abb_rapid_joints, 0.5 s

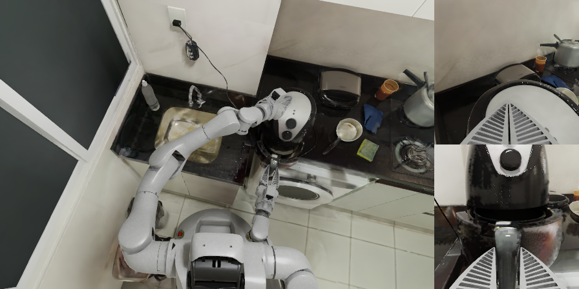R joints -103 -4 -11 -133 1 -2 -27, 411 -265 90, 93 -27 -24, -28 -96 -1, 32. L joints -18 3 58 -81 -73 49 26, 664 -301 333, 61 -65 -45, -73 -68 0, 0. Camera 16 9 1289, 40 0 -92, 4 -100 1
T_ROB_R: MoveAbsJ [-102.8,-4.4,-10.6,-132.7,0.7,-1.7,-27.1], vmax, fine, tool0;
T_ROB_R: g_MoveTo 31.9;
T_ROB_L: MoveAbsJ [-17.7,2.6,58.3,-81.2,-73.0,48.8,26.1], vmax, fine, tool0;
T_ROB_L: g_MoveTo 0.0;

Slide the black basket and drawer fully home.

T_ROB_R: MoveAbsJ [-102.8,-11.4,-0.5,-133.2,10.4,-2.3,-16.3], vmax, fine, tool0;
T_ROB_R: g_MoveTo 0.0;
T_ROB_L: MoveAbsJ [-17.6,2.7,58.4,-81.1,-73.3,49.2,26.2], vmax, fine, tool0;
